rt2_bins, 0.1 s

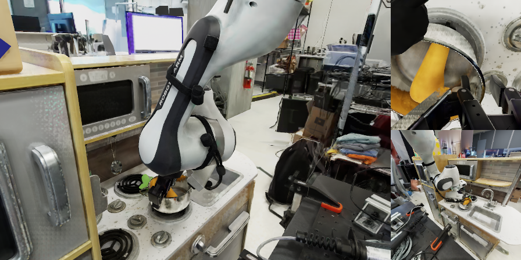R 653 51 133, 28 4 -96, -34 94 -7, 28. Camera 248 400 552, 59 -71 -37, -76 -65 4

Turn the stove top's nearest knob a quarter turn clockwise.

0 128 128 136 128 128 129 169
